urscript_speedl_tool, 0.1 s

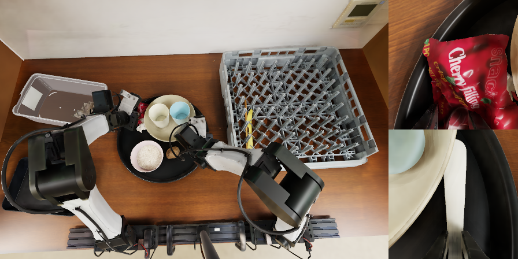R 11 776 273, -5 82 57, 100 -1 10, 13. L -238 775 365, 30 82 49, 90 -6 -44, 25. Camera 794, 0 93 37, 100 0 0

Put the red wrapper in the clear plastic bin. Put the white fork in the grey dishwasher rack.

speedl(in_tool([0.039, 0.019, -0.058, 0.02, 0.02, 0.00]), a=5) # right
rq_move(255) # right
speedl(in_tool([0.047, -0.022, -0.063, 0.00, 0.00, 0.00]), a=5) # left
rq_move(204) # left
